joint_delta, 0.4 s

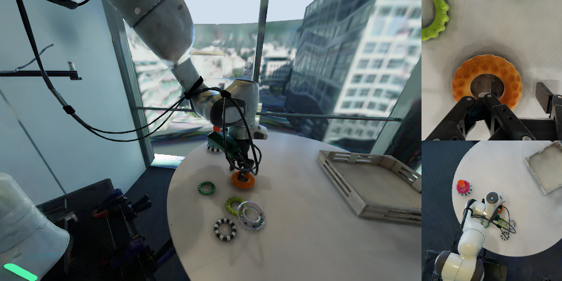R joints -13 32 1 -114 0 145 -1, 598 -122 21, 0 0 -100, 15 99 0, 53. Camera 212 -430 424, 56 68 -47, 77 -64 -1

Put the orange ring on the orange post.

R501498499500501499504448
